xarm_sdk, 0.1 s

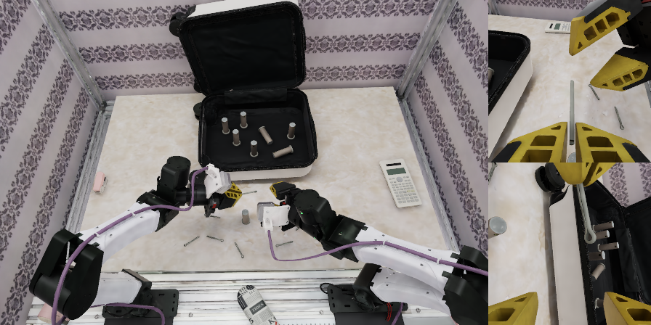R 234 -65 158, 69 57 -44, 59 -9 81, 44. L 238 30 171, 15 -93 -35, -99 -16 1, 3. Camera -174 -15 977, 54 3 -84, -2 -100 -4
right.set_servo_cartesian([234.4, -65.0, 158.2, 118.7, -23.3, 117.5])
right.set_gripper_position(401)
left.set_servo_cartesian([238.4, 30.3, 170.9, 177.8, -69.5, -78.6])
left.set_gripper_position(30)

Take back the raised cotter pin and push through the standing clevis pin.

right.set_servo_cartesian([227.8, -53.0, 169.2, 127.8, -35.9, 122.9])
right.set_gripper_position(409)
left.set_servo_cartesian([238.4, 30.3, 170.9, 178.1, -69.6, -78.8])
left.set_gripper_position(0)
